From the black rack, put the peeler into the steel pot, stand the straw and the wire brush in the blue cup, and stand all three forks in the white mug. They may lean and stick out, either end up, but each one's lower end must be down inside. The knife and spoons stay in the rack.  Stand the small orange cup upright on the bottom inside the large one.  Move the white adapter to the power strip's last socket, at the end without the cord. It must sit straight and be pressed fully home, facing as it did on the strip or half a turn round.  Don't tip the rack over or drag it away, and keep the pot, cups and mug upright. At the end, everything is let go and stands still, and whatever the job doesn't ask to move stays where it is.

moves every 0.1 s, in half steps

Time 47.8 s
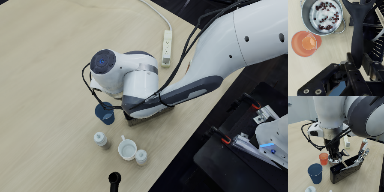C564 R481682336508599515551509415022e584568311

R491498522463450512490
R497504521464450514490
R501512518464450514490
R500516516464450514490
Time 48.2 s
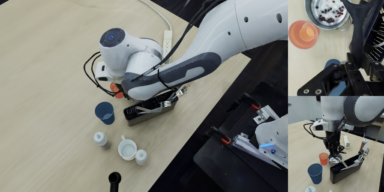C564 R482683340503600499570497428022e586568318

R496520515464450516490
R490526516464450516490
R486532516464450516490
R482534515466452513490
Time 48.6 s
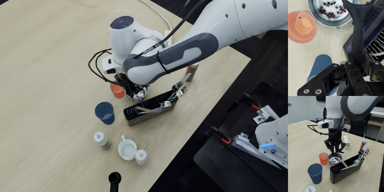C564 R484686344500599483585491447022e588569325

R477526510471464510490
R473518508473468510490
R471514506475470510490
R471514506475470510490
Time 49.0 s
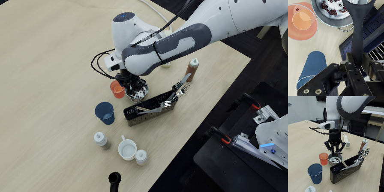C564 R485688346501596474592488462022e587573331

R471512506477476510490
R473512508477478510490
R477512510479478509490
R477508508481482509490
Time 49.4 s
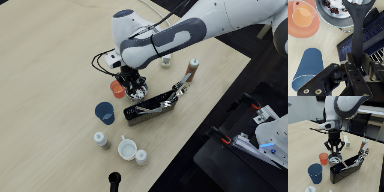C564 R485690348503594467595488472022e586576334

R476506504485486508490
R474504500487492506490
R473502496489494506490
R475502496491496505490
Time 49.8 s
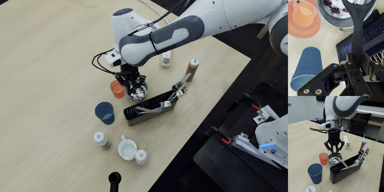C564 R485690348503594465596488476022e586577336

R475502496491496505490
R480504499493496505490
R486504500
R492502501
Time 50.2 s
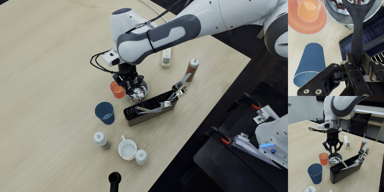C564 R482690348502592461597489478022e584579337

hold
hold
hold
hold
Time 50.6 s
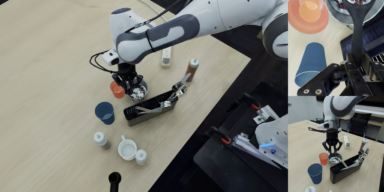C564 R482690348501592461597489478022e584580337

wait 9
R504500501
R504500501
R504500501
R504502501
hold
hold
hold
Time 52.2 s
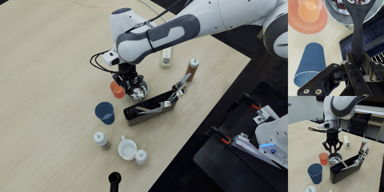C564 R482691348502592461597489478022e584580337

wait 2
R499528506
R498558514
R497574519
R492590517
R492594515
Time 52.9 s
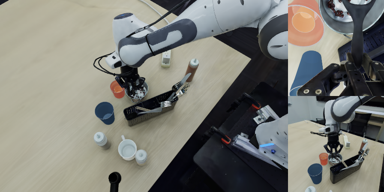C564 R484698349503592461596487477022e583582338

R490572512
R487548508
R485526508
R483514509503498506490
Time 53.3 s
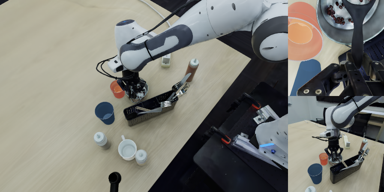C564 R485704350503592460596487477022e581585340

R483510509503498506515
R483510507503498504515
R487510506503498504515
R488510504502498502507
